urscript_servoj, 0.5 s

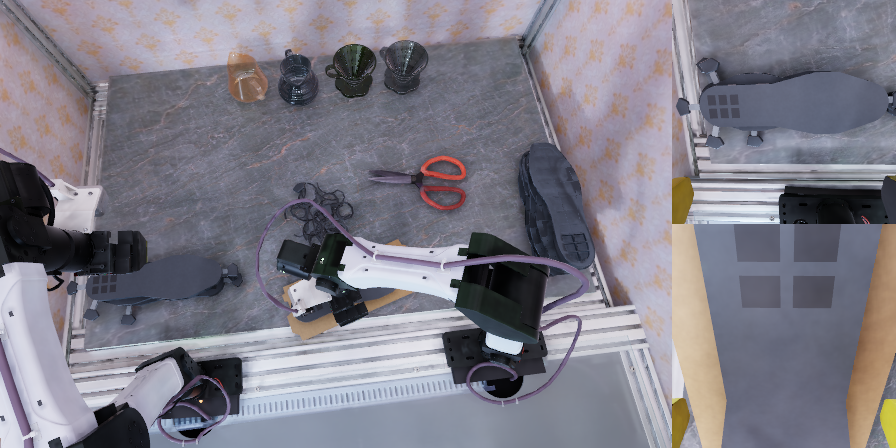R joints 64 108 71 -54 1 -43, 142 -10 40, -1 -2 -100, 96 29 -1, 92. L joints 19 70 83 -89 0 19, 205 363 257, 22 6 -97, -4 -100 -8, 92. Camera -4 3 878, 33 -2 -94, -11 -99 -2
servoj([1.1228, 1.8804, 1.2371, -0.9462, 0.0181, -0.7437]) # right
rq_move(3) # right
servoj([0.3397, 1.2274, 1.4530, -1.5567, 0.0047, 0.3382]) # left
rq_move(3) # left

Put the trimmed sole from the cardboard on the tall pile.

servoj([1.1249, 1.8980, 1.1689, -0.8421, 0.0158, -0.7420]) # right
rq_move(0) # right
rq_move(0) # left
